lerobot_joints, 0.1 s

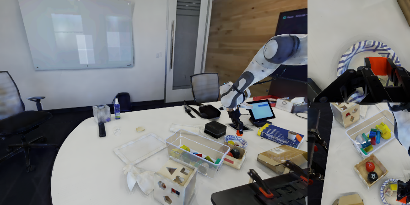R joints -15 54 0 -90 -30 129 -64, 586 -233 107, -27 -32 -91, -92 37 14, 31. Camera -151 621 662, 89 -29 -35, -30 -95 1
{"j1.pos": -15.3, "j2.pos": 54.5, "j3.pos": 0.0, "j4.pos": -89.5, "j5.pos": -29.5, "j6.pos": 129.2, "j7.pos": -64.0, "grip.pos": 35}

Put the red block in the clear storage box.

{"j1.pos": -15.5, "j2.pos": 50.1, "j3.pos": 0.9, "j4.pos": -94.3, "j5.pos": -28.5, "j6.pos": 127.5, "j7.pos": -64.6, "grip.pos": 0}
